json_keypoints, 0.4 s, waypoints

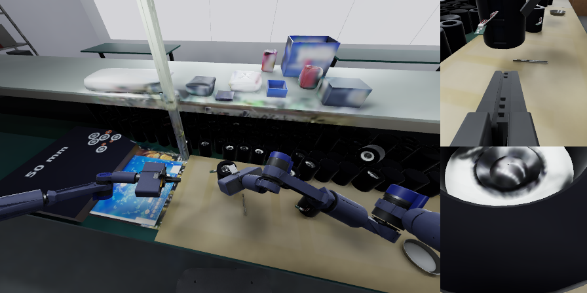R 540 -32 174, 59 31 -75, 47 -89 0, 81. L 531 196 169, 8 -97 -22, -100 -9 1, 0. Base. Camera 177 -2 731, 70 2 -71, 1 -100 -2
{"right": {"points": [470.1, -69.3, 264.4, 516.9, 12.7, 174.5, 564.1, -77.1, 174.5]}, "left": {"points": [521.5, 313.1, 194.7, 521.4, 195.5, 168.8, 541.3, 197.2, 168.5]}, "base": [0.0, 0.0, 0.000]}

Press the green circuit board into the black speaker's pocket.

{"right": {"points": [470.8, -65.6, 285.6, 522.2, 2.7, 196.1, 554.3, -49.2, 195.7]}, "left": {"points": [539.3, 302.5, 209.5, 529.6, 184.9, 185.4, 549.6, 184.9, 185.4]}}
